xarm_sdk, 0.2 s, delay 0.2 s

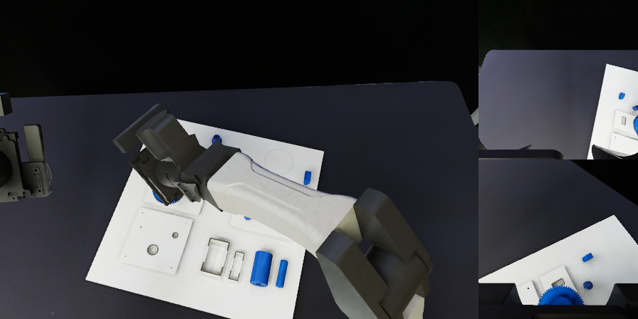R 372 107 88, 48 46 -75, 69 -72 0, 30. L 337 312 219, 71 1 -70, 0 -100 -2, 73. Camera 2 10 820, 49 -5 -87, -9 -100 0
right.set_servo_cartesian([372.3, 107.5, 88.2, 180.0, -41.6, 43.5])
right.set_gripper_position(345)
left.set_servo_cartesian([337.2, 311.9, 219.2, -178.3, -45.4, -1.5])
left.set_gripper_position(841)

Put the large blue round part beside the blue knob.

right.set_servo_cartesian([467.3, 39.2, 89.0, 179.8, -43.1, 29.5])
right.set_gripper_position(0)
left.set_servo_cartesian([337.3, 311.6, 219.4, -178.3, -45.5, -1.6])
